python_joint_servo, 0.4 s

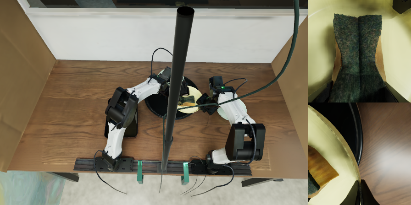R joints 2 80 59 -54 -13 49, 287 -203 133, 23 23 -95, -67 -67 -32, 2. L joints -35 115 89 -36 34 47, 340 -98 128, -1 -67 -74, -100 0 1, 49. Camera -196 32 959, 53 2 -85, 3 -100 0
right.servo_j([0.027, 1.402, 1.031, -0.947, -0.233, 0.855])
right.gripper.move(0.002)
left.servo_j([-0.609, 2.013, 1.545, -0.628, 0.594, 0.823])
left.gripper.move(0.049)

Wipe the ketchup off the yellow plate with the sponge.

right.servo_j([0.026, 1.395, 1.027, -0.943, -0.233, 0.858])
right.gripper.move(0.000)
left.servo_j([-0.569, 1.980, 1.762, -0.935, 0.595, 0.874])
left.gripper.move(0.045)
